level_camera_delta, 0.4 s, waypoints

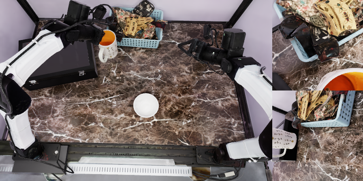R 214 622 425, -67 48 56, 66 73 16, 95. L -157 635 517, 35 74 57, 84 2 -54, 12. Camera 824, 0 93 36, 100 0 0

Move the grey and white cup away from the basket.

R500500500500500500500 L560483484505511497488
